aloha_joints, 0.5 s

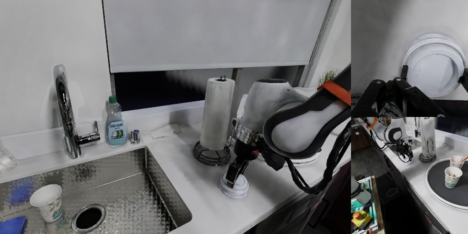R joints 4 10 17 -142 -6 156 0, 462 181 40, 6 3 -100, -43 90 0, 75. Camera 143 553 461, 83 -36 -42, -37 -93 5
[0.065, 0.177, 0.289, -2.472, -0.111, 2.722, 0.000, 0.85]

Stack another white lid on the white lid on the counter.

[0.064, 0.181, 0.291, -2.472, -0.111, 2.727, 0.000, 0.74]
